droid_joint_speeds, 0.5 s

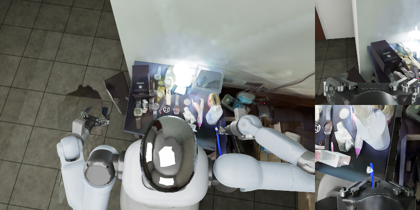R joints 12 1 -85 122 111 -36 23, 240 -296 273, 6 25 -97, 8 -97 -25, 6. L joints 109 -80 -73 -135 -13 35 44, 296 334 400, 77 -21 -61, -26 -97 0, 103. Camera -46 21 1590, 31 2 -95, 7 -100 0

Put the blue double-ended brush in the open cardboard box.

[-0.05, 0.24, -0.05, -0.93, -0.41, -0.03, -1.03, 1.00, 0.00, 0.00, 0.00, 0.00, 0.00, 0.00, 0.00, 0.00]
